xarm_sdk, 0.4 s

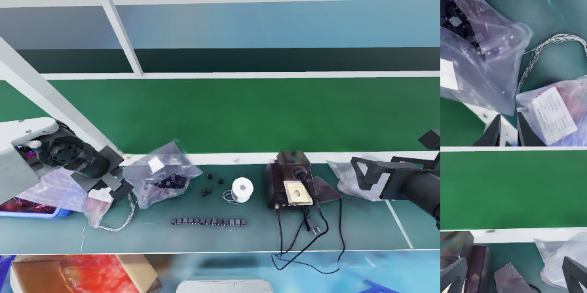R 478 -334 265, 84 -3 -55, -3 -100 1, 89. L 487 317 150, 8 1 -100, -80 60 -5, 15. Camera 305 23 605, 54 0 -84, -1 -100 0
right.set_servo_cartesian([478.2, -334.3, 264.8, 179.2, -56.8, -0.8])
right.set_gripper_position(836)
left.set_servo_cartesian([487.3, 317.0, 150.4, -177.0, 3.2, -126.6])
left.set_gripper_position(143)

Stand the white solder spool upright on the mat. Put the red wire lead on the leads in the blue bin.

right.set_servo_cartesian([470.3, -351.7, 256.0, 179.9, -55.7, -1.4])
right.set_gripper_position(849)
left.set_servo_cartesian([511.7, 253.7, 149.4, -178.0, 2.2, -132.8])
left.set_gripper_position(157)
